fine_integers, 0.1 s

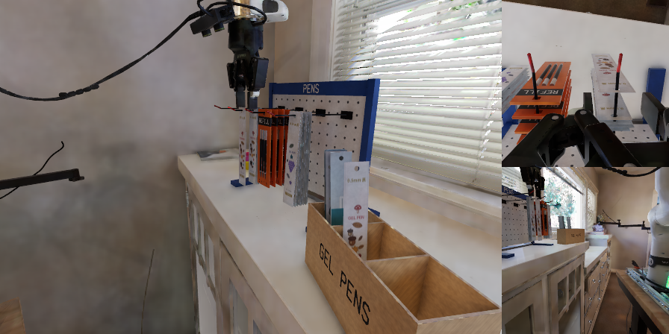R 587 6 242, 0 0 -100, 22 98 0, 50. Camera 163 -463 272, 66 70 -27, 73 -68 0
58651,627,24157,3427,31224,-67,4975

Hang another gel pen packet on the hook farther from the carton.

57959,-532,27490,2576,31396,-151,7030
